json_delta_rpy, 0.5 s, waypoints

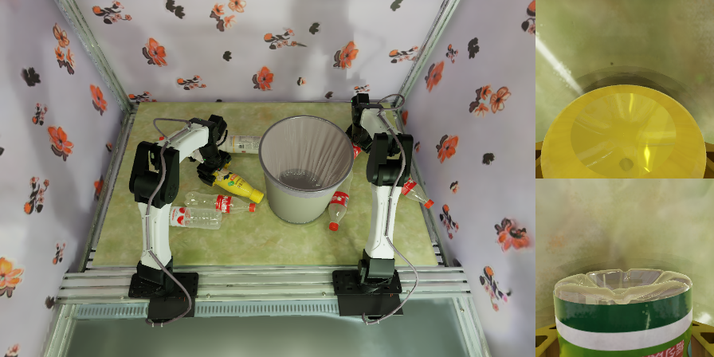R 516 -370 21, 21 -24 -95, -72 -70 2, 62. L 373 165 35, -6 -7 -100, 85 -52 -1, 64. Camera -180 -1 942, 51 -1 -86, -2 -100 0

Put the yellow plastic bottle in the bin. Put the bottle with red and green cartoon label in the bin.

{"right": {"position": {"x": 3.0, "y": -1.9, "z": 0.7}, "rotation": {"roll": -0.2, "pitch": -0.7, "yaw": 0.4}, "grip": 0.56}, "left": {"position": {"x": -0.1, "y": 0.2, "z": -3.0}, "rotation": {"roll": -0.1, "pitch": -0.2, "yaw": -0.5}, "grip": 0.61}}
